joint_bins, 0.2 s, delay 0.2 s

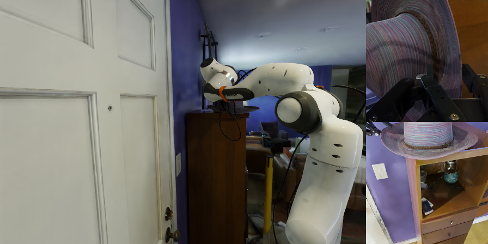R joints -19 -8 -14 -90 -47 108 -20, 472 405 47, 77 -4 -63, -63 12 -77, 43. Camera -625 97 100, 87 48 -13, 48 -88 -3

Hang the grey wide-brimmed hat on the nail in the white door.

128 128 128 129 128 127 129 12
